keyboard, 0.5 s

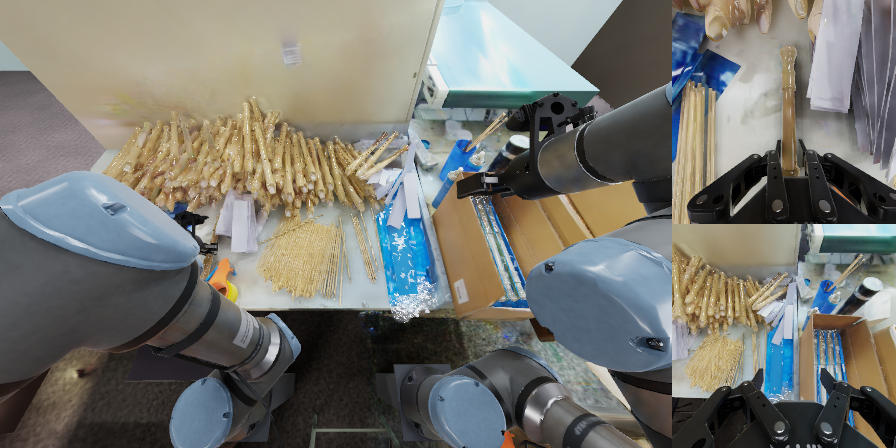R 297 351 299, -1 89 46, 100 0 3, 87. L -462 741 352, -2 96 27, 100 0 6, 30. Camera 761, 0 84 54, 100 0 0

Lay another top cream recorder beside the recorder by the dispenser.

L> d1 r80 w30 k1 q3 z16
